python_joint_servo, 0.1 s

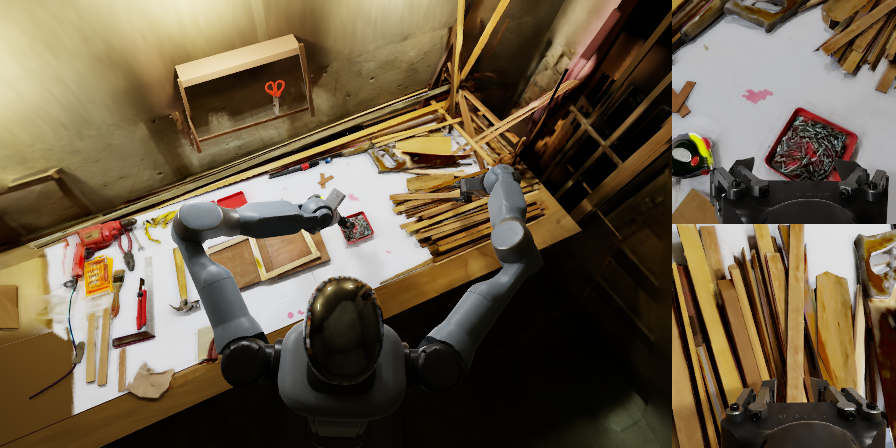R joints -142 -51 69 40 44 26 -43, 705 -419 79, 38 25 -89, 90 11 42, 37. L joints 135 61 -88 -99 -126 28 -30, 563 2 112, 43 -28 -86, -59 -80 -4, 87. Camera -126 6 1345, 48 2 -88, 4 -100 0
right.servo_j([-2.477, -0.887, 1.196, 0.694, 0.770, 0.452, -0.755])
right.gripper.move(0.037)
left.servo_j([2.352, 1.070, -1.544, -1.730, -2.200, 0.480, -0.532])
left.gripper.move(0.087)

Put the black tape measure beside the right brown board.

right.gripper.move(0.036)
left.servo_j([2.354, 1.037, -1.538, -1.658, -2.354, 0.445, -0.644])
left.gripper.move(0.092)
